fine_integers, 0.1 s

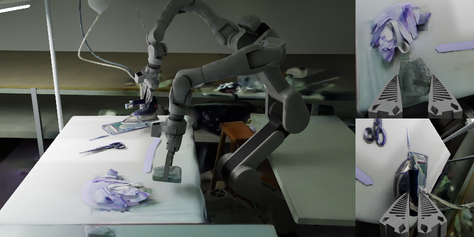R 439 -388 182, 9 -41 -91, 24 -88 42, 27. L 533 269 72, 14 -7 -99, -47 -88 0, 106. Camera 991 1617 826, -33 -88 -34, -94 35 0
43853,-38755,18215,26893,3569,548,2731,53312,26852,7232,30085,-7490,2340,10564

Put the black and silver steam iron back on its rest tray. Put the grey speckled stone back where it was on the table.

44339,-40776,18589,26967,3081,656,0,53468,28594,7383,30148,-7134,2354,8446
